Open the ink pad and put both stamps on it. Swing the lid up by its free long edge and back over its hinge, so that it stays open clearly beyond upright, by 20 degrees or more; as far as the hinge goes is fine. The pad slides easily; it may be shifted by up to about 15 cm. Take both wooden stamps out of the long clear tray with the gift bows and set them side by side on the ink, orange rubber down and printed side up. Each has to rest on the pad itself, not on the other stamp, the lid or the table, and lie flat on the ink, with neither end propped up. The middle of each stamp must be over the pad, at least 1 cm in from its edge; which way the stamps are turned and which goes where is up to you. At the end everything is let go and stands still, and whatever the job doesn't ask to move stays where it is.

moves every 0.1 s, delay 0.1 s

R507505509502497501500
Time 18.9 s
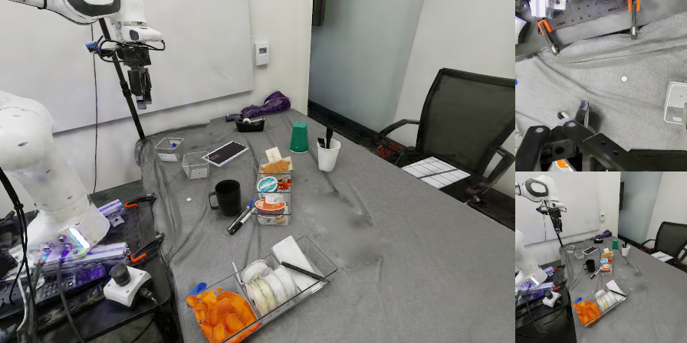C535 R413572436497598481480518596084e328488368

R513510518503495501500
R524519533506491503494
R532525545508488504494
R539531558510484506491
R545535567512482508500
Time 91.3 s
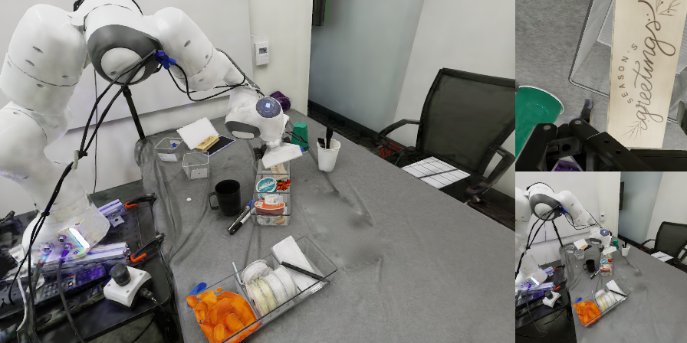C535 R508643476505583556404520480077e433516389

hold
hold
hold
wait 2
R499499500500500501460
R499499500500500501460
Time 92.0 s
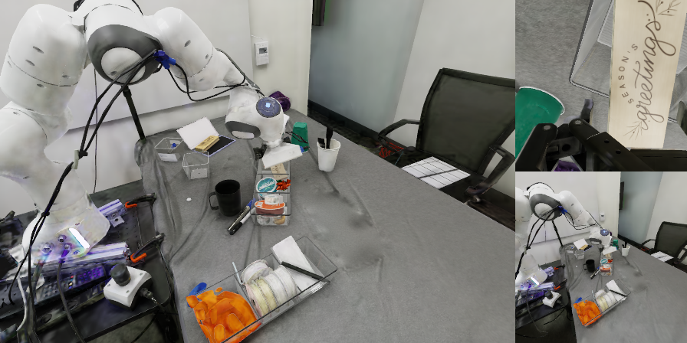C535 R508643476506583556404520480075e433516389

R499499500500500501460
R499500500500499500460
R499500500500499500460
R499500499500499500460
R499500499500499500460
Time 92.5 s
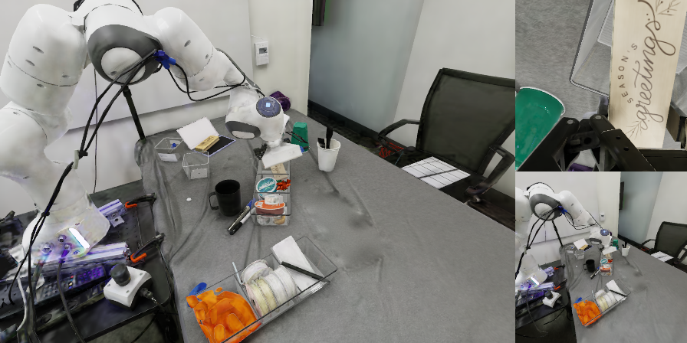C535 R508643476506583556404520481051e433516389

R499500499500499500460
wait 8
R497491504
R496482509
R495468512
R495456514
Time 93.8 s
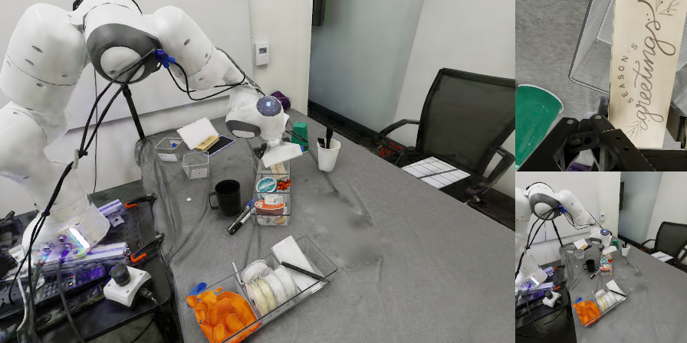C535 R508641476504583556404520479051e432514389

R495443512
R494436508500503501490
R483443512495510504490
R472453518491517507490
R461472526486523509490
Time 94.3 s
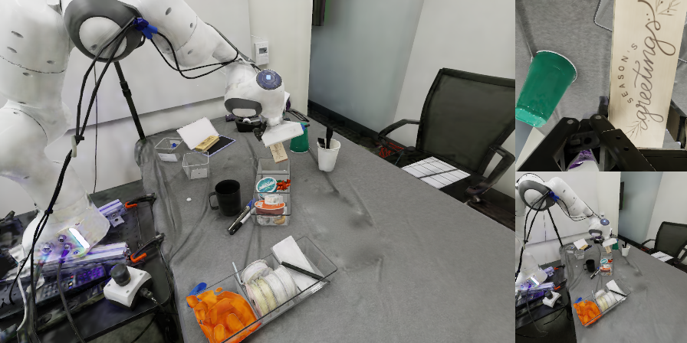C535 R507622482505584554403517483051e423505394

R455486531484527509490
R453494532483529509490
R456497531484530508490
R459497529484531508490
R460498528484531509490
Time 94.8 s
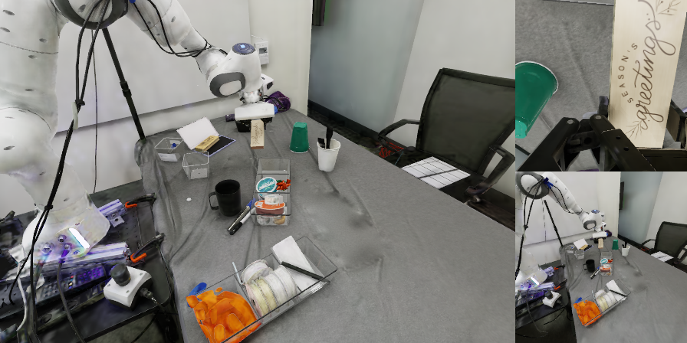C535 R491619495508594532401504512051e410498409

R462497529485531509490
R465497533485531509490
R467497535486530508490
R469499537486529508490
R476503534489524507490
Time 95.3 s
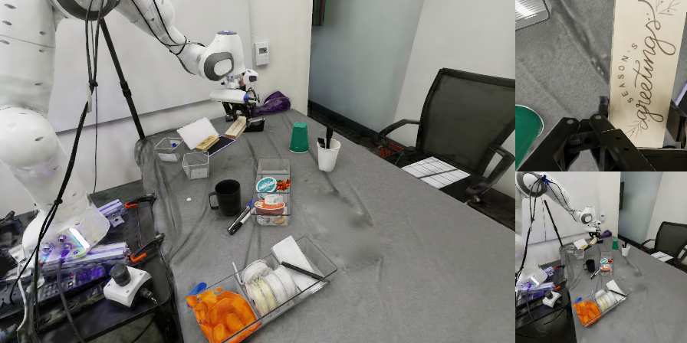C535 R476617503504599511410499544051e402498419

R483508530491520505490
R493511522494513503490
R500511515497508501490
R503510512499504500490
R502508510
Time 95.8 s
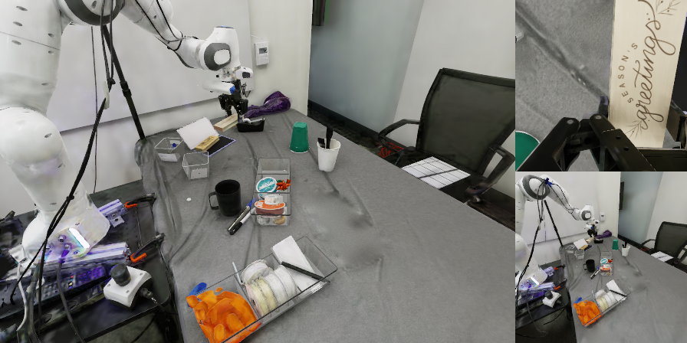C535 R470617510500600501420500560051e400501425

R500507509
R498506510
R498506509
R498505507
R499503504
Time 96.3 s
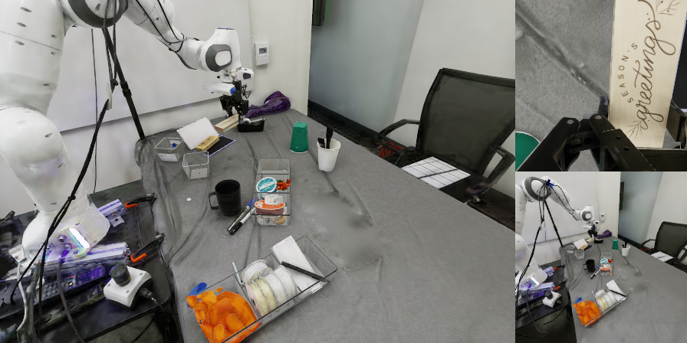C535 R470618511500600500421500561051e401502426

R500501502
hold
hold
hold
hold
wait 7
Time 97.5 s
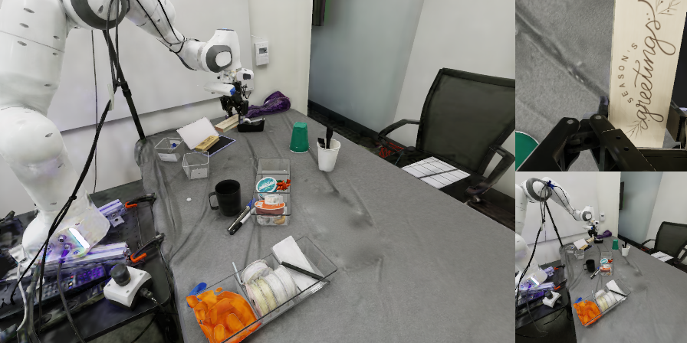C535 R470619512500600500421500561051e401503427

hold
hold
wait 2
R494507510500498501490
R489514520499495501490
R485522530499493501490
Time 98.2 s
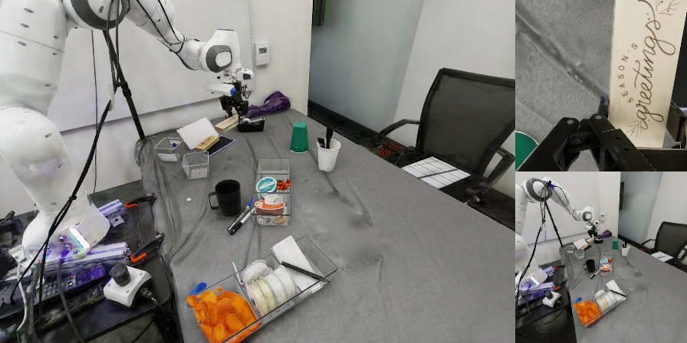C535 R469619513500600501420499560051e402504428

R485529538499492500490
R486533542499491500490
R492527534499493500490
R494527535499493500490
R494527537499493500490
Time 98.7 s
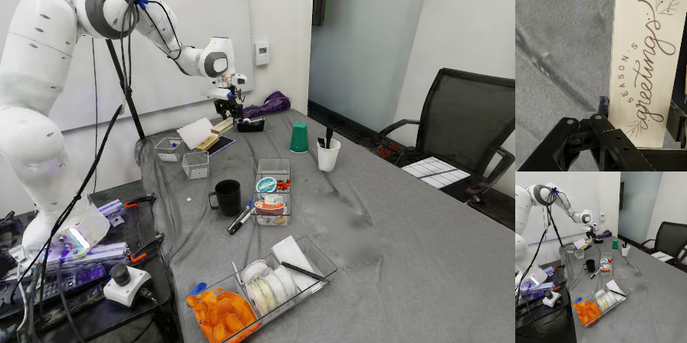C535 R461627524499600500415499553051e403510434

R491529541499491500490
R493525534499493500490
R491528533498492500490
R491531533498492500490
R491532533498492500490
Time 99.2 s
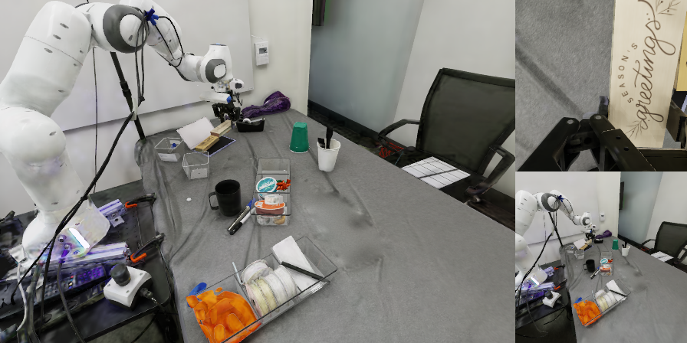C535 R457635535499600499412499547051e404519440

R491536528499494500490
R493537522499495500490
R496535516499496500490
R500526512499497500490
R501522511
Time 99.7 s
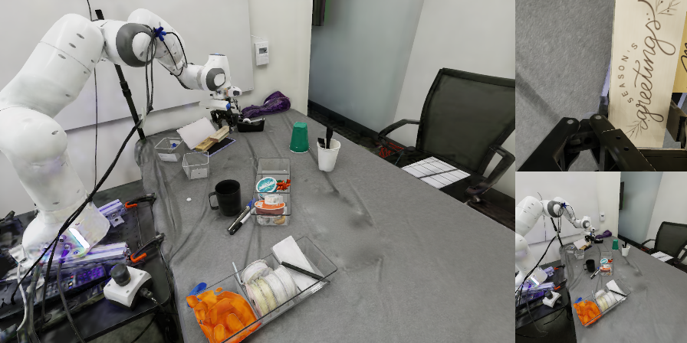C535 R453646541498600498410499543051e404528446

R501519510
R499518510
R499517509
R499517509
R499517508
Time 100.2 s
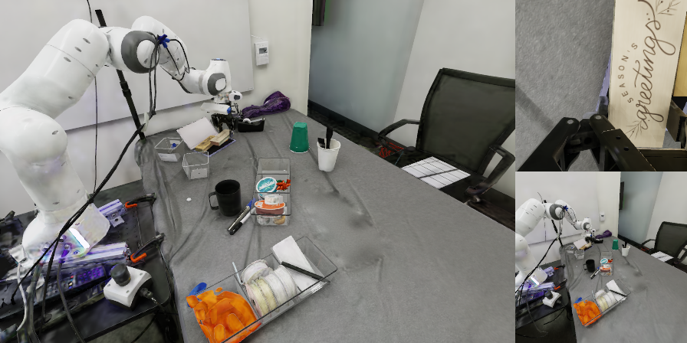C535 R453650542497600498410499543051e405532447

R499517508
R499517508
R500514509
R501512509501498498490
R501510509501498498490
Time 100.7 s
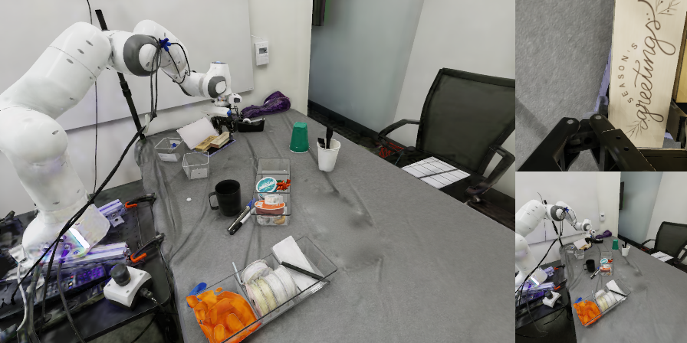C535 R452653542497600497410499543051e405534448

R501509508
R501508508
R501508508
R501507506
R502506504
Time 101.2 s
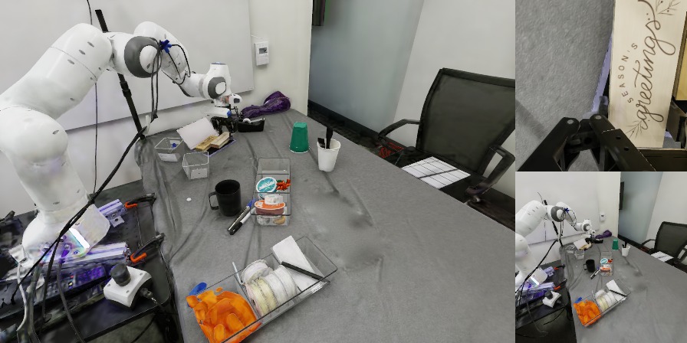C535 R452654543497600498409499542051e405535448

R503503501
R503500500
R502499499
R501498499
R500499499
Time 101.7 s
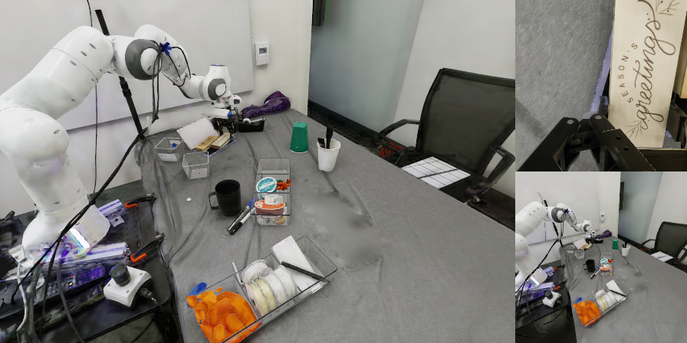C535 R453655544499600498409500541051e404537449

R499499498
R498499498
R498499499
R498499499
R498499499
R498499498
R498499498
R498499498
R498499498
R498499498
R498499498
R498499498
R498499498500500500515
R498499498500500500515
R499499499500500500515
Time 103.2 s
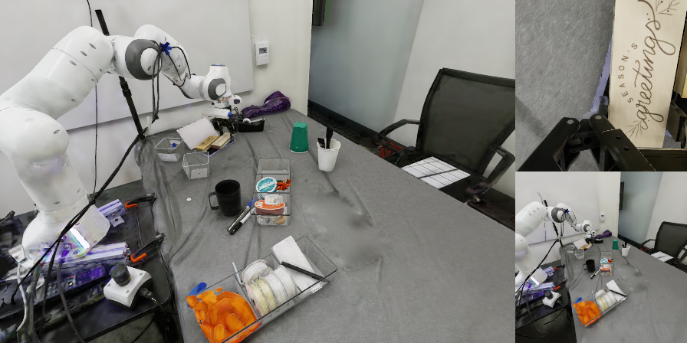C535 R453656544499600498409500541056e404537449

R499498499500500500510
hold
hold
hold
hold
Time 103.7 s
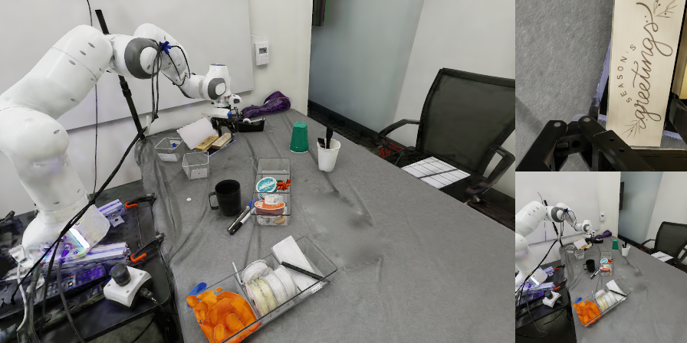C535 R452655544499600498409500541066e404536449

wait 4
R501490501
R501478501
R499462499501502500500
R497450496500504501500
R492437488499509501510
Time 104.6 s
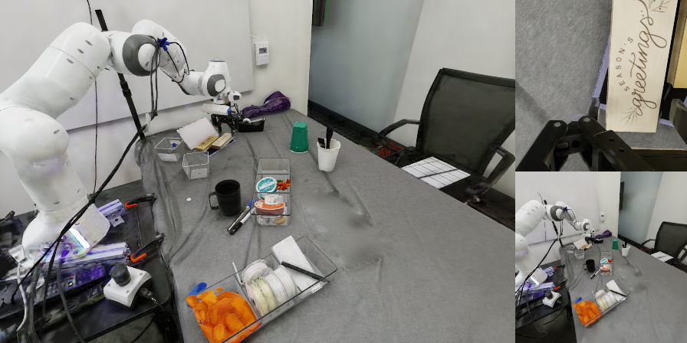C535 R453647545500600500409500541066e403531447

R489429482499513501510
R488429478498515501513
R487433476498515500500
R488445477498513500507
R489456479498511500500
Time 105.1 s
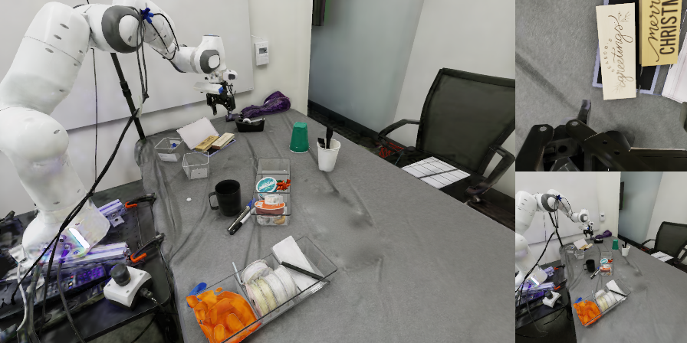C535 R451624543500600502415499553081e400517441

R491471483498509501500
R494481487498507501500
R496491491498505500500
R497497494498504500500
R498500496498503500500
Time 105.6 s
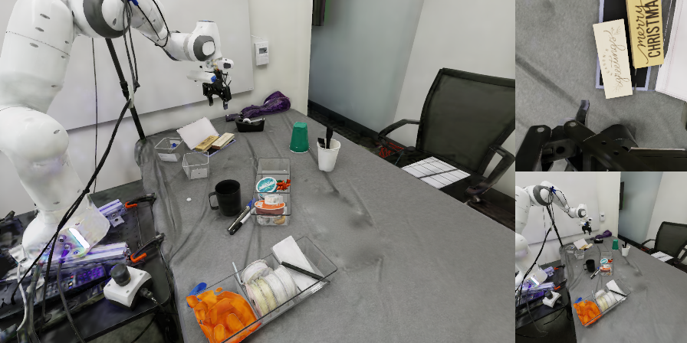C535 R449613538499600502420499560083e396508436

R499500498
hold
hold
hold
hold
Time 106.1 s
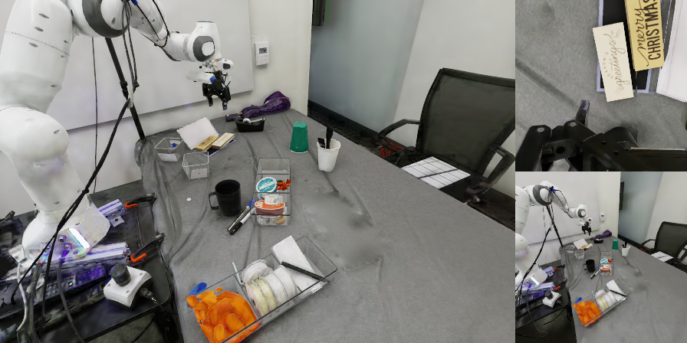C535 R448614538499600501421499561083e396508436

hold
hold
R502500501
R502500501
R502500502
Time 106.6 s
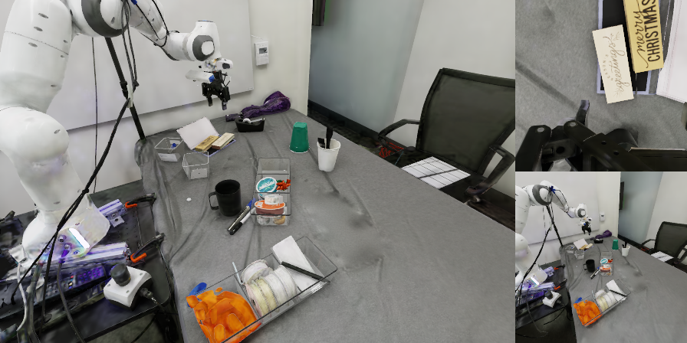C535 R448613537499600500421499562083e396507436

R502500502
R502501502
R502502501
R501502501
R501502501
R501502501
R501502501
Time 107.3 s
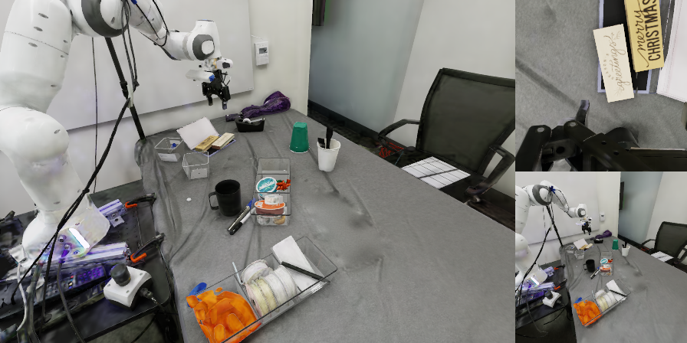C535 R448613537500600500421500561083e396508436

R501502501
R500502501
R500502501
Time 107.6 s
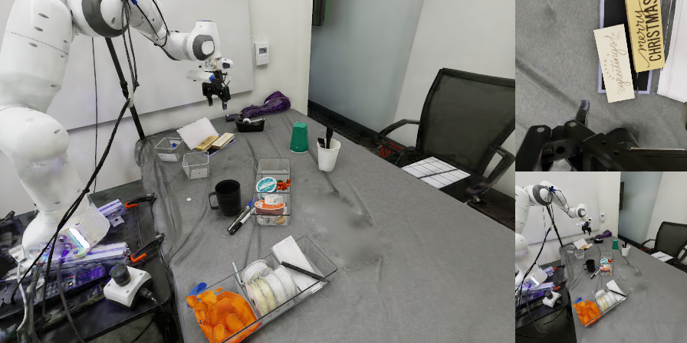C535 R448613537500600500421500561083e396508436

done
